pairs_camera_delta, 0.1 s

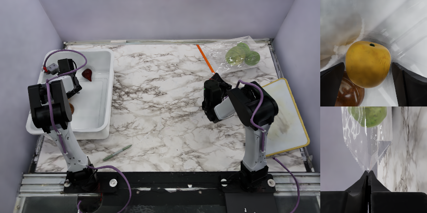R 265 -138 1088, 51 -64 57, 1 67 74, 2. L -448 -52 1118, -59 8 80, 60 -62 50, 76. Camera 970, -2 -50 -87

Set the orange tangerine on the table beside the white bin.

R: position x=+0 y=+0 z=+0 grip=-2 | L: position x=+0 y=-3 z=+3 rotation rx=+0.7 ry=+0.7 rz=+0.3 grip=+1
